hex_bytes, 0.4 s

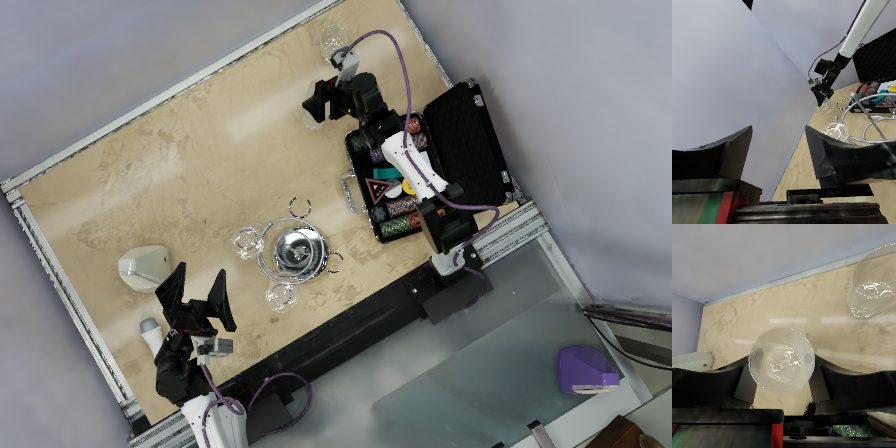R -37 1425 385, -72 48 50, 70 50 52, 66. L -249 1174 -27, 48 -30 83, 70 69 -16, 87. Camera 1572, 1 100 6, 100 -1 0

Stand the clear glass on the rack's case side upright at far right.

6FC8A0A445EF98A44363D7F87F98017F47EB7FE00B
